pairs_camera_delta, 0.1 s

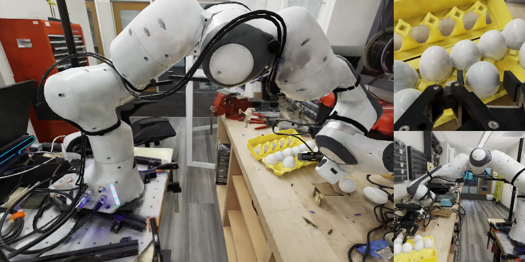R 444 104 770, -2 12 99, 100 1 1, 54. Camera 467, 2 -90 -44

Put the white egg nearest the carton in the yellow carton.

position x=+2 y=-13 z=-19 rotation rx=-2.6 ry=-1.6 rz=-2.1 grip=-1
